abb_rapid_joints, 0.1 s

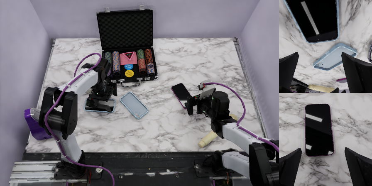R joints 7 65 15 22 -12 -7, 303 -232 62, 83 32 -46, 36 -93 1, 86. L joints -17 103 73 -58 2 -92, 303 172 57, 1 -3 -100, 97 -26 1, 86. Camera -162 45 954, 50 -1 -87, -2 -100 0
T_ROB_R: MoveAbsJ [7.0,64.8,15.4,21.7,-11.7,-7.3], vmax, fine, tool0;
T_ROB_R: g_MoveTo 86.3;
T_ROB_L: MoveAbsJ [-16.6,103.0,73.0,-58.4,2.1,-91.7], vmax, fine, tool0;
T_ROB_L: g_MoveTo 86.2;

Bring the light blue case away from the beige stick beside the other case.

T_ROB_R: MoveAbsJ [7.3,64.2,17.0,19.4,-11.3,-6.7], vmax, fine, tool0;
T_ROB_R: g_MoveTo 86.6;
T_ROB_L: MoveAbsJ [-12.6,99.7,70.8,-56.1,0.9,-95.5], vmax, fine, tool0;
T_ROB_L: g_MoveTo 86.6;
